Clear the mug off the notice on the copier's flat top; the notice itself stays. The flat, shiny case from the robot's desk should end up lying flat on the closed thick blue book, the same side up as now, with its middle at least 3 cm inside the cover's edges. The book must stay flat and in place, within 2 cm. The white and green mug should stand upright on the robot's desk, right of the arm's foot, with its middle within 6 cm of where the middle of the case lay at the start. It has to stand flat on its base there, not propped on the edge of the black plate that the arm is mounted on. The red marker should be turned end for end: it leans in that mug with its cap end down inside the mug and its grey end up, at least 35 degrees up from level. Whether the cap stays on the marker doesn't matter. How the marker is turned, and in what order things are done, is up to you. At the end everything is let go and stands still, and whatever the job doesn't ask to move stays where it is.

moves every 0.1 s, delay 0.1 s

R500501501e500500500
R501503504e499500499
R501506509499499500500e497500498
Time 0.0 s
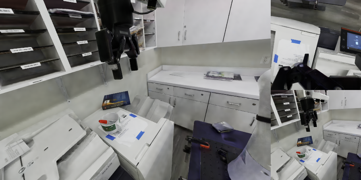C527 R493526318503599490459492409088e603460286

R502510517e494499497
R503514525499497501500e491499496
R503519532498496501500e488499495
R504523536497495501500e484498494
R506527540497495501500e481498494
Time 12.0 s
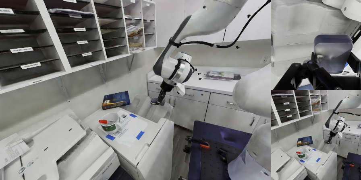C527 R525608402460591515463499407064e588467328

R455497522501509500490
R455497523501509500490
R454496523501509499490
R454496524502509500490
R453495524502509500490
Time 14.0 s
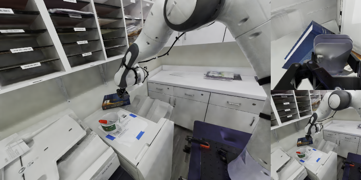C527 R459605434470591530428499431064e543490338

R456502540
R457504541
R460506538501501499490
R466505532
R473509525
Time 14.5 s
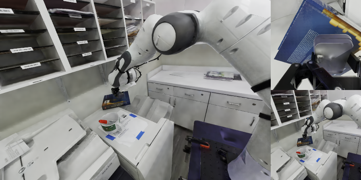C527 R448608444470591530427498432064e536502343

R479511518
R483511514
R486509511
R488506510
R491501509
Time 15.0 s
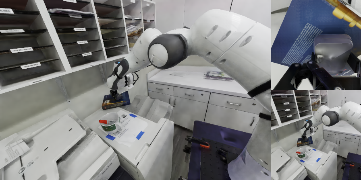C527 R443615449470591531426499432064e533513346

R492499507
R493499506
R494500504
R494501504
R495501503
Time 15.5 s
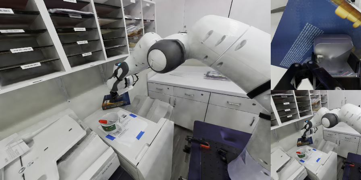C527 R443617450470590531426499432064e532516347

R495501503
R495501503
R495501503500499499524
R495501503500499499524
R495501502500499498524
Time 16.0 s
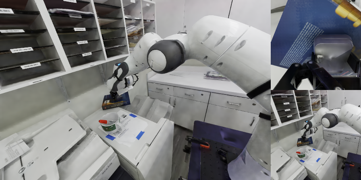C527 R442617450470590531426499432067e532516347

R496500502500499499518
R497497502500499499509
R498495502
R500496501
R500497500
